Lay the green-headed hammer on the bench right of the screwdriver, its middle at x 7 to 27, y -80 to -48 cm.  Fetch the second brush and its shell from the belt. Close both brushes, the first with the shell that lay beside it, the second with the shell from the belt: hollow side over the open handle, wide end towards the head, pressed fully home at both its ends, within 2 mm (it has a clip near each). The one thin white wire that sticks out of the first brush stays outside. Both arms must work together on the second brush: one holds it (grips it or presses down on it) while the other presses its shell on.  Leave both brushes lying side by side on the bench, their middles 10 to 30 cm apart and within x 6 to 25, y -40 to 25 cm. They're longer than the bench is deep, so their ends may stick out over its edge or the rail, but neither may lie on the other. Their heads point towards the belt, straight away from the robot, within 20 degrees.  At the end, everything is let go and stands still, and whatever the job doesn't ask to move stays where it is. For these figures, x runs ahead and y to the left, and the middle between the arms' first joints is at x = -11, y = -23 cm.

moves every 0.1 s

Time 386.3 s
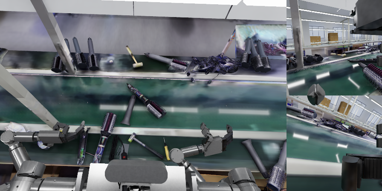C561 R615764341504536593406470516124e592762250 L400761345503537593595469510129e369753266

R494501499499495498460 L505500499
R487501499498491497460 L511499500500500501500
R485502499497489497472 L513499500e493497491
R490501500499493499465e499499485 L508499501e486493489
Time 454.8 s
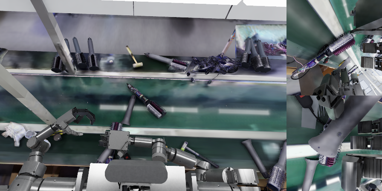C561 R468772320488598517583519448030e587755283 L428760339566553446556514582066e371754254

R493505490506492493500e483496498
R493505489505492492500e482495497
R494505489504492492500
R493505490505492493500
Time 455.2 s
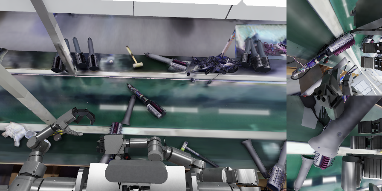C561 R466774316497597523591513460030e581753284 L428760339566552446556514582066e371754254

R493505489506492493500e480494494
R496503493503496495500e483498488
R495503493502496495500
R494505491504493494500
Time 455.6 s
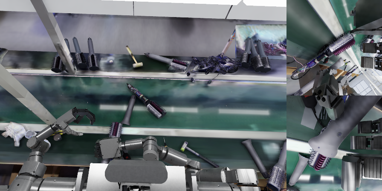C561 R463776312503596529595506469030e574751282 L428760339566552446556514582066e371754254

R494506490505492493500e482493495
R496504493504495495500e482496488
R496505494502497497500
R497508495502496497500
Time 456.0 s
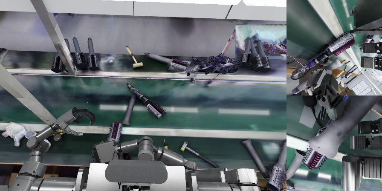C561 R461779309507594535597501476030e569748280 L428760339566552446556514582066e371754254

R497508495502496496500
R497507495502497497500e487497489
R497506496502497498500e487498485
R498506495501498497500
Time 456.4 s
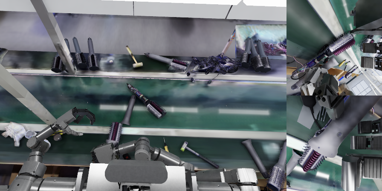C561 R460782307510592538598497481030e565747278 L428760339566552446556514582066e371754254

R498504497501498498500
R499504499
R500505499
R500505499e495500491
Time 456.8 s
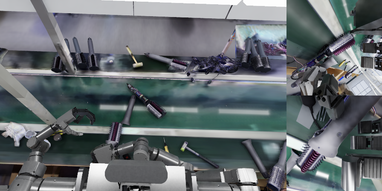C561 R460783307510591539598496483030e564747278 L428760339566552446556514582066e371754254

R500505500e494500490
R500504499
R500503500
R500503500
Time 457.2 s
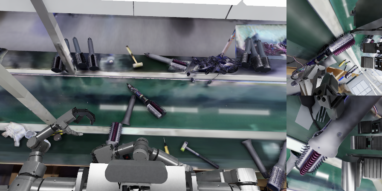C561 R460785307510592539598496483030e563747276 L428760339566552446556514582066e371754254

R500503500
R500503500
R500503500
R500503499
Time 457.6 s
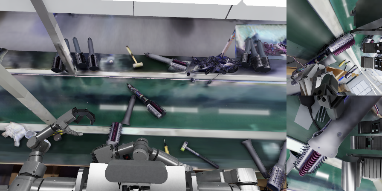C561 R460786307510591539598496483030e563747275 L428760339566552446556514582066e371754254

R500502499e496499495
R500502500e496499495
R499502500
R499502500
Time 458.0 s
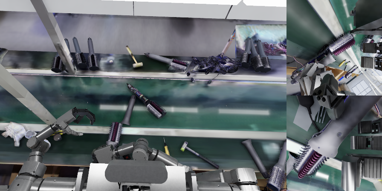C561 R460788307510592539598496483030e562747274 L428760339566552446556514582066e371754254

R500502500
R500502500
R500503500
hold
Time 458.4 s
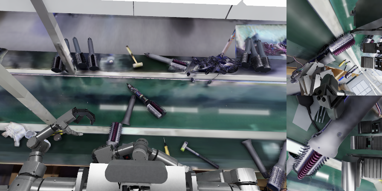C561 R460788307510591539598496483030e563747274 L428760339566552446556514582066e371754254

hold
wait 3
R502501501500499504500
R503502502499499509500
R504504502498499509500
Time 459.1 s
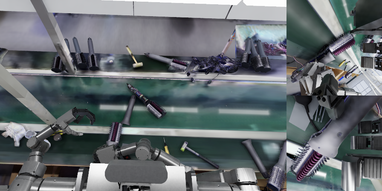C561 R460789307502592539599504485030e565749274 L428760339566552446556514582066e371754254

R502504501499499505500
R501504500
R500503500
R500503500500500501500
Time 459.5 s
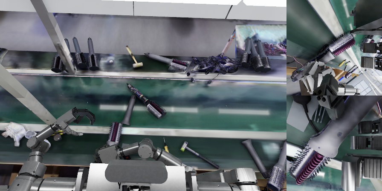C561 R461790308499592538599507485030e567750274 L428760339566552446556514582066e371754254

R501503500
R501503500
R500503501500500501500
hold
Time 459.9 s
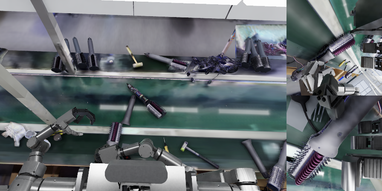C561 R461791308497592538598509485030e568750274 L428760339566552446556514582066e371754254

R500502500
R500502500
R500502500
R500502500
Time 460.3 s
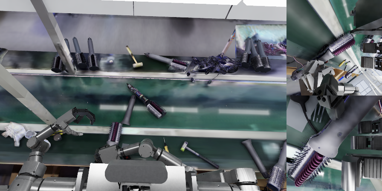C561 R461792308497592538598509485030e568750274 L428760339566552446556514582066e371754254

R500503500
R500503500
R500502500
R500502500
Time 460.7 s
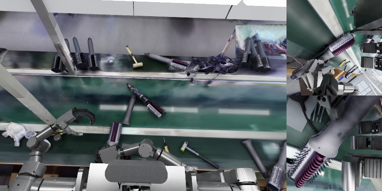C561 R460793308497592539598510485030e568750274 L428760339566552446556514582066e371754254

hold
hold
hold
hold
R500500499500500500532
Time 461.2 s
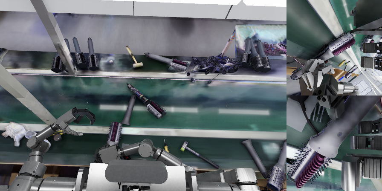C561 R460793308497592539598510485037e568750274 L428760339566552446556514582066e371754254

R500500500500500500532
R500500500500500500512
hold
hold
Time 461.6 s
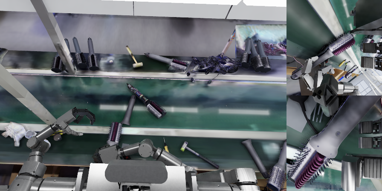C561 R460793308497592539598509484054e567750274 L428760339566552446556514582066e371754254

hold
hold
R498495498497500496500
R495490495495499492500
R494488495496499491500
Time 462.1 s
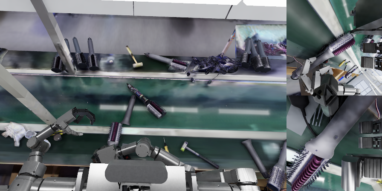C561 R460791306505594533599500485054e565748276 L428760339566552446556514582066e371754254

R497493497498500495500e495492510 Le500500499
R498496499499500498500
hold
hold
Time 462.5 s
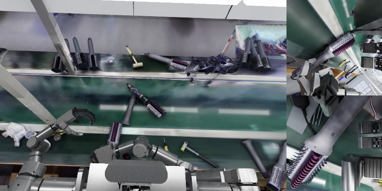C561 R459790306508595531599497485055e563746278 L428760339566552446556514582066e371754254

hold
hold
R500503500500500500467
R500505500500500500467
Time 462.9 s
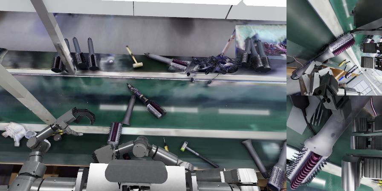C561 R459791306508595531599497485016e563746278 L428760339566552446556514582066e371754254

R500504500500500500511
R500504500
R500505501
R500504501
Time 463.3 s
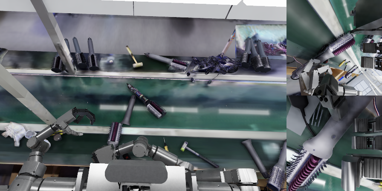C561 R459793306508595531599496485021e563746279 L428760339566552446556514582066e371754254

R500503500
R500503500
R500503500
R500503500
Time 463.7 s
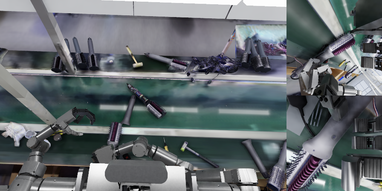C561 R459793306508595531599497485021e563745279 L428760339566552446556514582066e371754254

R500503500
R500503500
R500503500
R500503501
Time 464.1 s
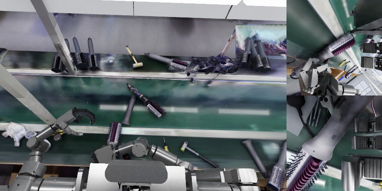C561 R458794306507595531599498485021e563745279 L428760339566552446556514582066e371754254

R500502501
R500502500
R500503500
R500503500
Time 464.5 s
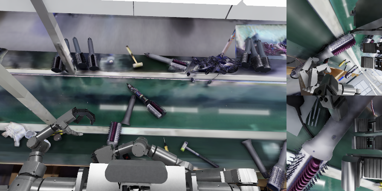C561 R458794306507595531599498485021e563745279 L428760339566552446556514582066e371754254

R501503501
R501503501
R500502500
R500503500
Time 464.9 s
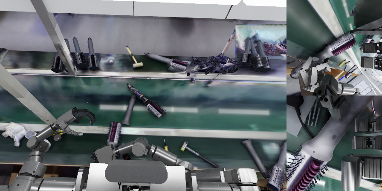C561 R458795306507595531599498485021e563745279 L428760339566552446556514582066e371754254

R500503500
hold
hold
hold
hold
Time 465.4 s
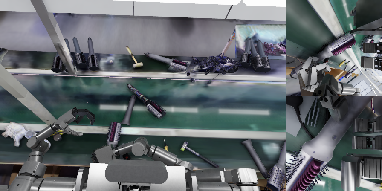C561 R458795306507595531599498485021e563745279 L428760339566552446556514582066e371754254

R502495501
R503489501
R503487501
R501489501
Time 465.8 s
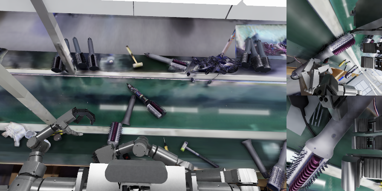C561 R459792306508595531599497485021e564746279 L428760339566552446556514582066e371754254

R504491502
R507490503
R508490504
R509490504
